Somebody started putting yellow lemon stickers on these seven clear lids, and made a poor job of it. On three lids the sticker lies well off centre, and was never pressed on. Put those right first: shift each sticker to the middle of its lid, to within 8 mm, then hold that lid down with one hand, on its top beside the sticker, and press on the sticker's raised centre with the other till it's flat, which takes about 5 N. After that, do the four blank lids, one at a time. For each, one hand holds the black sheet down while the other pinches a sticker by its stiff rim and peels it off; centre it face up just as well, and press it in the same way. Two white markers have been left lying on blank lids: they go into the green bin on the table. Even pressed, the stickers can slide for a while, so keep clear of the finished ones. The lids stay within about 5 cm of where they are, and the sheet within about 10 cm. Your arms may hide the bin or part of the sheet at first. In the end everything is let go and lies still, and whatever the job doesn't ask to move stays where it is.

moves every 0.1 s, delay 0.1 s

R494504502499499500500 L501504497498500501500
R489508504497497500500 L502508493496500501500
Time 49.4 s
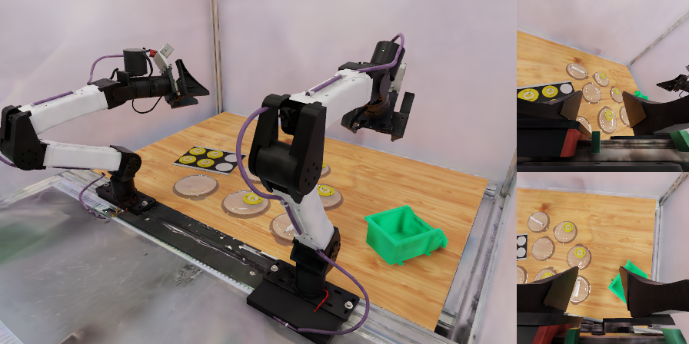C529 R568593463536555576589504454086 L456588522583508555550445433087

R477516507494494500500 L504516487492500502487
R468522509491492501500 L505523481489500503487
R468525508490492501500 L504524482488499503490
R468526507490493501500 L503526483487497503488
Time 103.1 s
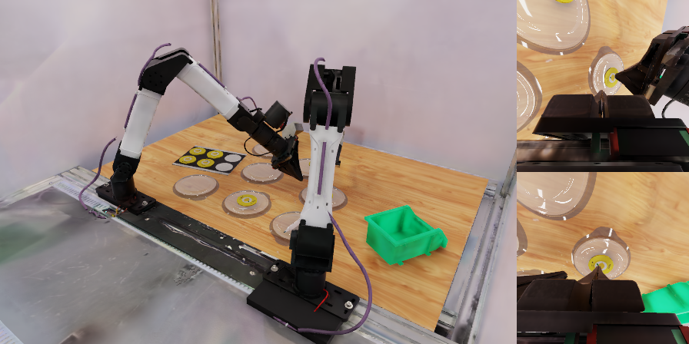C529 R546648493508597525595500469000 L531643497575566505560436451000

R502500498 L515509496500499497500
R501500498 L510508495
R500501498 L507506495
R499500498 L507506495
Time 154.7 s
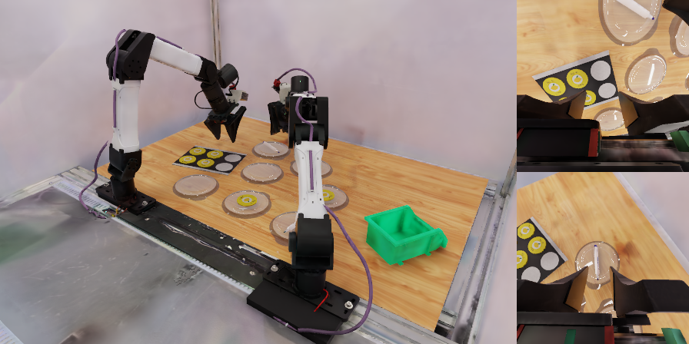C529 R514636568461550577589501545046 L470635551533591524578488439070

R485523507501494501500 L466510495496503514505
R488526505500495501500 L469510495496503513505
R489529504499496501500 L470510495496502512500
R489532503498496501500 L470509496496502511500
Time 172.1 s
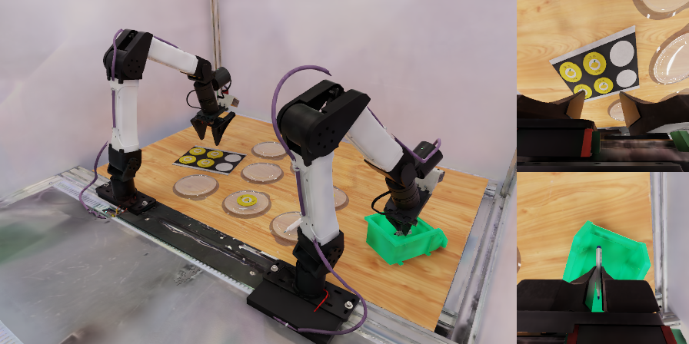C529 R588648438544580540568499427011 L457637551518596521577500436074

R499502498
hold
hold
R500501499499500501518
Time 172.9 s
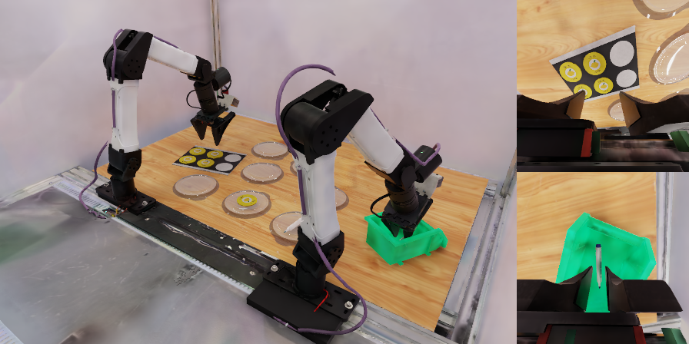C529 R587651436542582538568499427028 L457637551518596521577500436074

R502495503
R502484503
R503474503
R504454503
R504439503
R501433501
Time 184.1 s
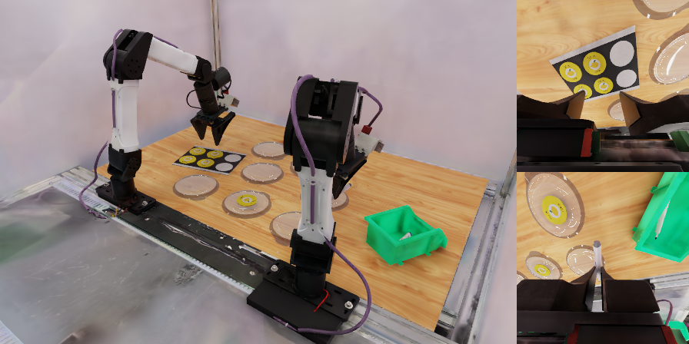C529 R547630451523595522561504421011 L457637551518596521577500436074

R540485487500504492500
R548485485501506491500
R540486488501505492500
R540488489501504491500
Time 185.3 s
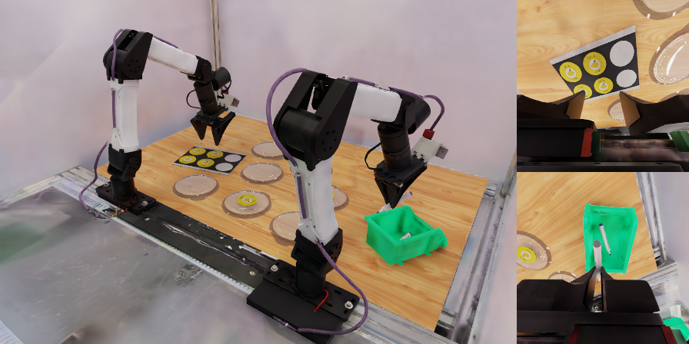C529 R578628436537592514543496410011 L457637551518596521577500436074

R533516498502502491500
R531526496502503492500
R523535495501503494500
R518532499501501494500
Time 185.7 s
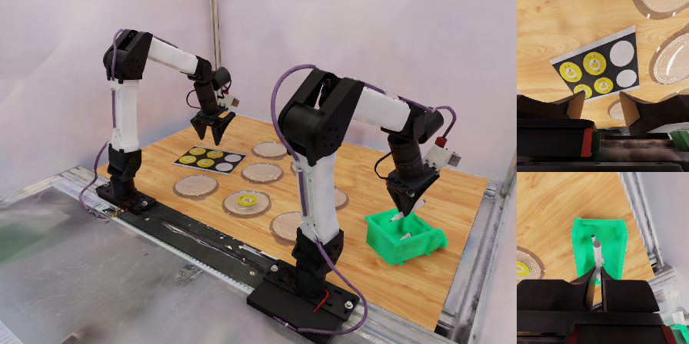C529 R585633434541590513540495408011 L457637551518596521577500436074

R514526503502500493500
R514520504502500493500
R513516504502500493500
R513512503502500494500
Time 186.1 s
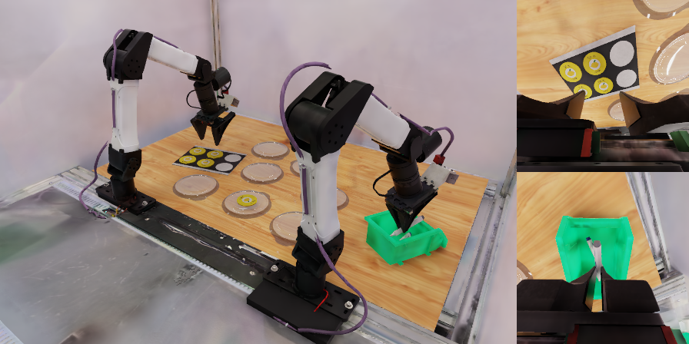C529 R585643433542590513539495408011 L457637551518596521577500436074

R511510502501500495500
R511508502501500495500
R510508501501501495500
R508508500501501496500
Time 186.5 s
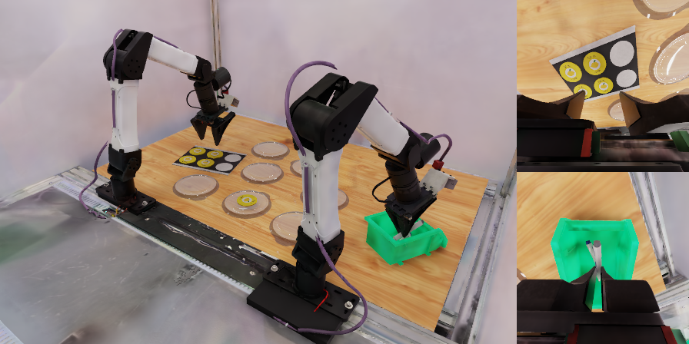C529 R586647434543589514539495408011 L457637551518596521577500436074

R508508500501501496500
R508507500500501496500
R508504500500501496500
R508502500500501496500
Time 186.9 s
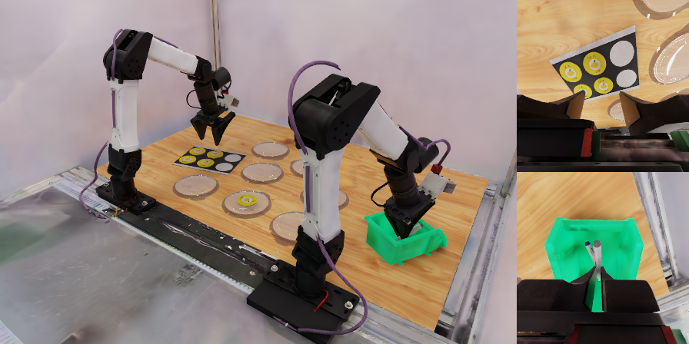C529 R586650434543589514539495408011 L457637551518596521577500436074

R508499500500501496500
R507499499500501497500
R506500499500501497500
R506500499500501497500
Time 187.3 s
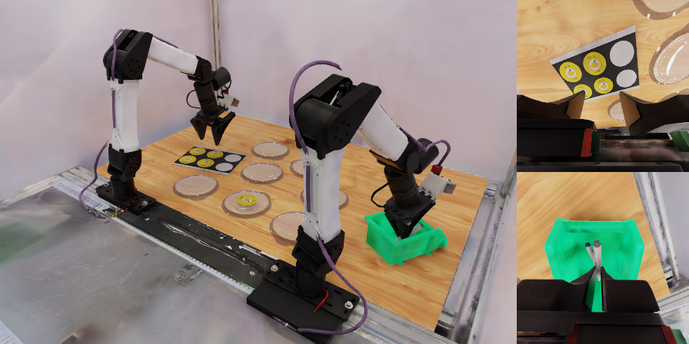C529 R587650434544589514539495408011 L457637551518596521577500436074

R506500498
R504500498
R503500498
R502500498
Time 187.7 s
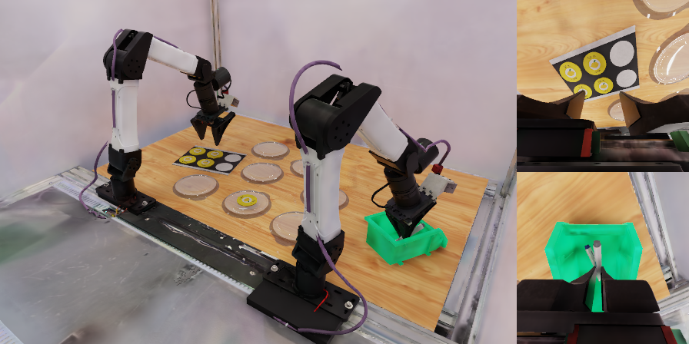C529 R588650434546588514539495408011 L457637551518596521577500436074

hold
hold
hold
hold
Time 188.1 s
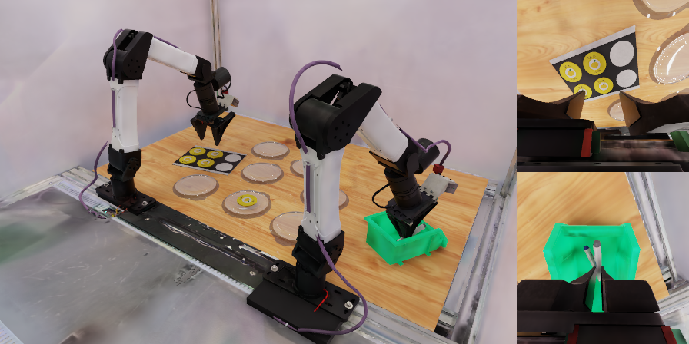C529 R588650434546587514538494408011 L457637551518596521577500436074

hold
hold
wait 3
R499501500500500500518
R499501500500500500518
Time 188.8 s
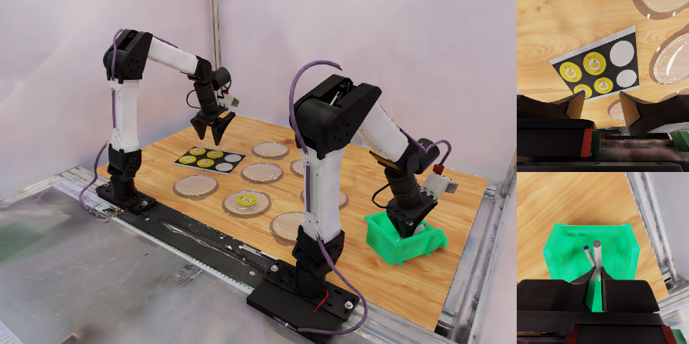C529 R588650434546587514538494408012 L457637551518596521577500436074

R499502500500500500515
R499502500
R500500501
R501498501
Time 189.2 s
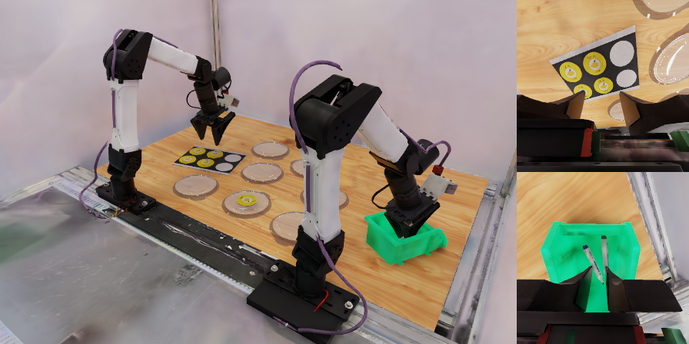C529 R588650433546588513539494408028 L457637551518596521577500436074

R502487502
R502477502
R503462502
R505448504
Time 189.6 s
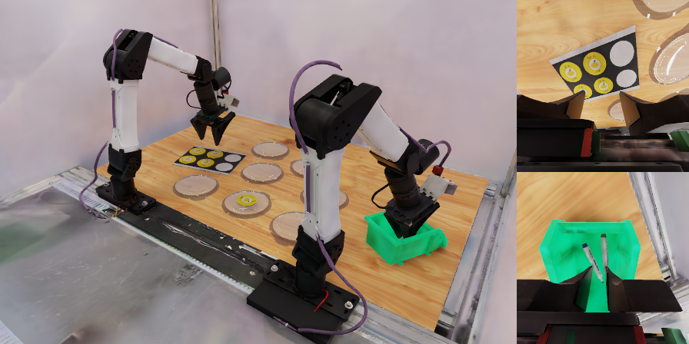C529 R588649433545588513539494408028 L457637551518596521577500436074

R505444503
R502444501
R498448498
R496451496
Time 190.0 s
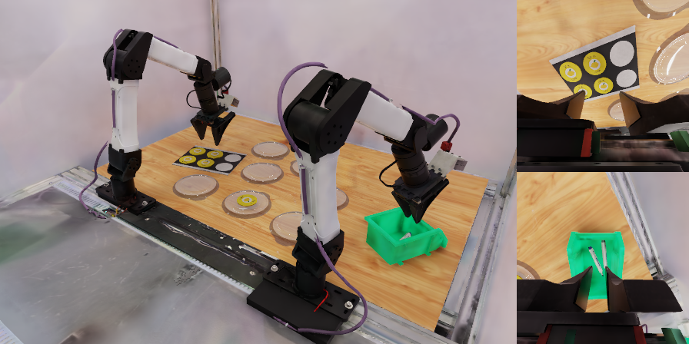C529 R591634435548587515538494408028 L457637551518596521577500436074

R489465500499499503500 L500501500499499500500
R482478504500498503500 L500501500499497500500
R470490514502496504500 L500502500499495500500
R462493523504495504500 L499502499499493500500
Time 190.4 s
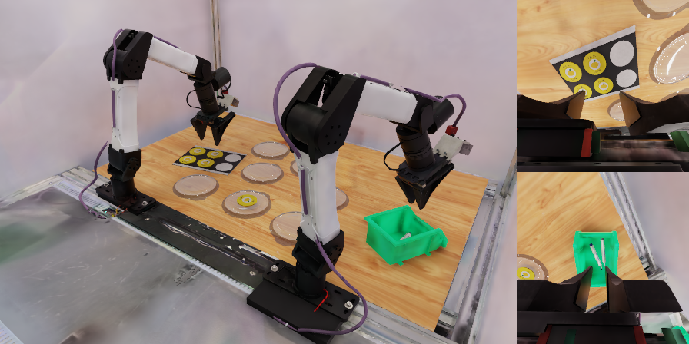C529 R590626435546588514539494408028 L457637551518596521577499436074

R461493528506495503500 L499502499498492500500
R459495528506496504500 L498502499498491500500
R459497527506497505500 L498503499498490500500
R457498529506497506500 L498503499498489500500
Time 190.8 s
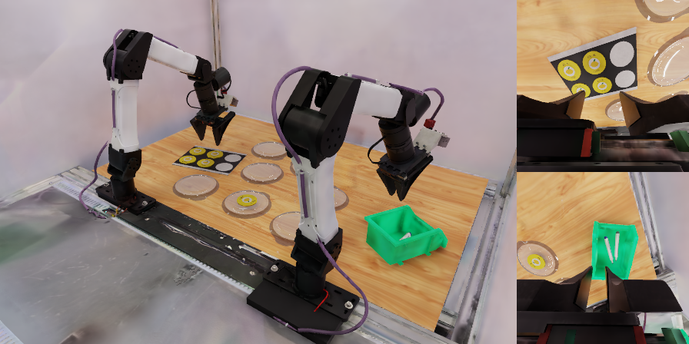C529 R580625444542588520547498412028 L457637550518596521580498441074

R467498521505499505500 L498503500499491501500
R467498520506499505494 L497503500499491501500
R465499521506499505494 L496503499499491501500
R459499527507498506495 L496503499498490501500
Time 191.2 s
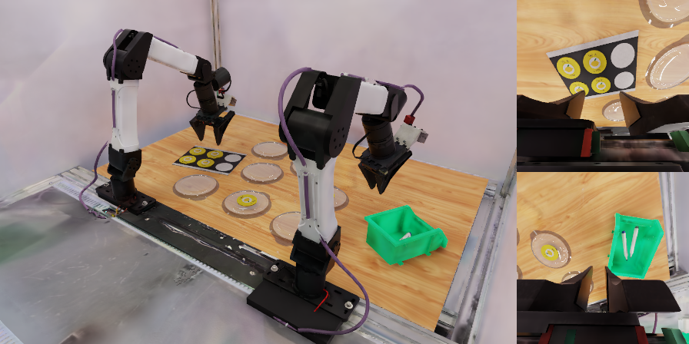C529 R571625451538589525551502414025 L457637550516596522584498447074

R466498522506498504500 L496503499498492501500
R468498522506499505500 L496503499498491501500
R467499523506499505500 L496503499498490501500
R461500529507497505500 L495503499498489501500
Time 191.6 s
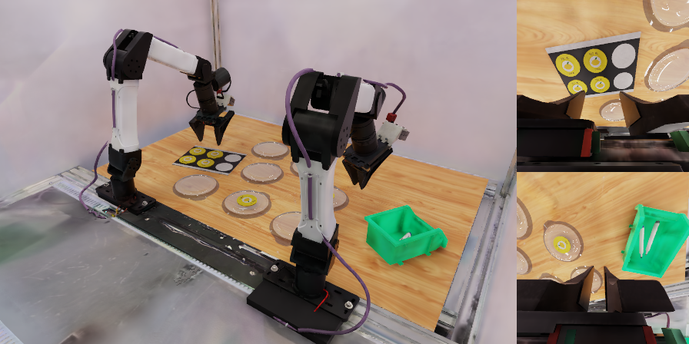C529 R562626458534589529555507417022 L457637550515596522588497452074

R468500525506497505500 L496503500499491501500
R470502526506498505500 L495503500499491501500
R469503527506499505500 L495503500498491501500
R462503533507497506500 L495504499498490501500
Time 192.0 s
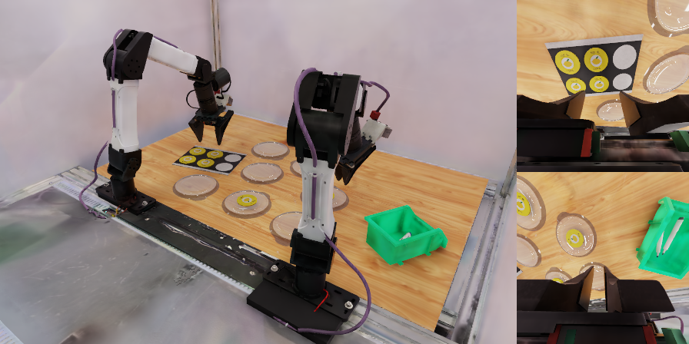C529 R553627465530589534558511420022 L457637550514597522591496458074

R468501528507498505500 L495504499498491502500
R470500528507499505494 L495503499498491502500
R469498530508499505494 L495503499498490502500
R462499535508497506495 L495504499498490501500
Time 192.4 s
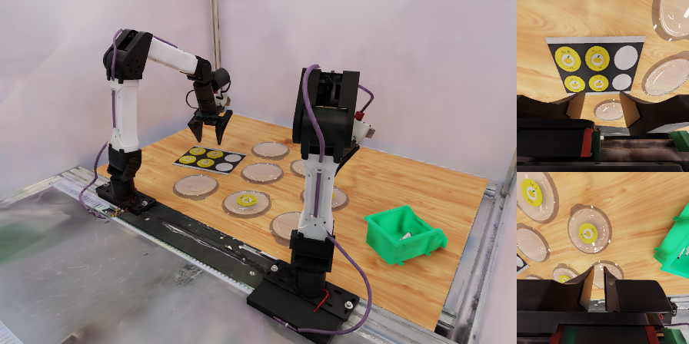C529 R544629471525589537561515422019 L457638549512597522593496464074

R468497530508497505500 L496503500499491501500
R469494532509497505500 L495503501499491501500
R468491535510498506500 L495504500499490502500
R460492540510496506500 L494504500498489502500
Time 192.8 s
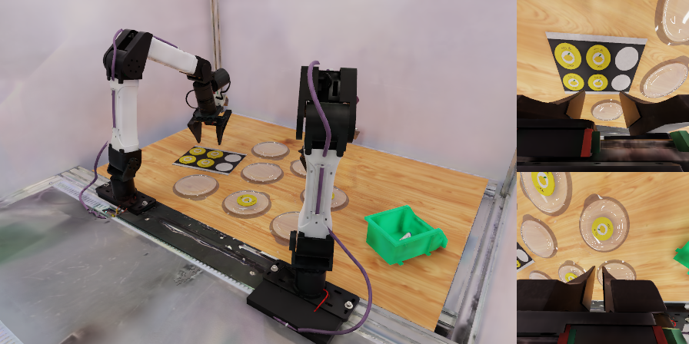C529 R536632477521589540564519426016 L457638549511597522595495471074

R466493534509496506500 L495504499498491502500
R465493533509497506500 L495504499498491502500
R465492534509497507500 L495504500498491502500
R459492539510496508500 L494504500498490502500
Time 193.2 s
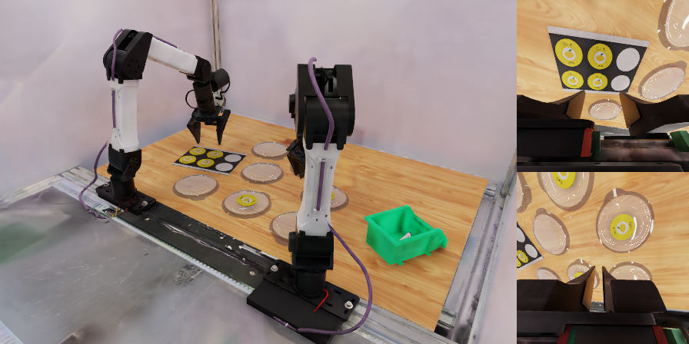C529 R527634485517588545567523429016 L456638549510597521597495477074

R464492533509496507500 L495504500498491502500
R463492532509496507494 L495504501499491502500
R463491534509496507494 L495504500499490501500
R456491540510495508495 L495504500498489501500
